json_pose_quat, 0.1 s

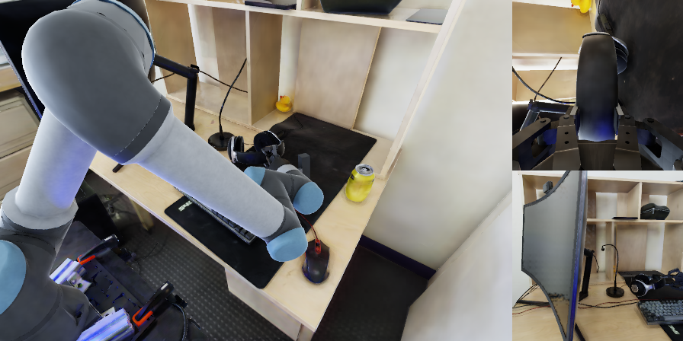R 664 -114 103, 57 78 -26, -15 -21 -97, 35. Camera 98 -471 625, 62 44 -66, 57 -82 -1
{"arm": {"position": [0.664, -0.114, 0.103], "rotation": [0.579, -0.755, 0.243, -0.189], "gripper": 0.035}}

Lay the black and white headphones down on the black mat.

{"arm": {"position": [0.663, -0.113, 0.102], "rotation": [0.580, -0.755, 0.244, -0.186], "gripper": 0.000}}
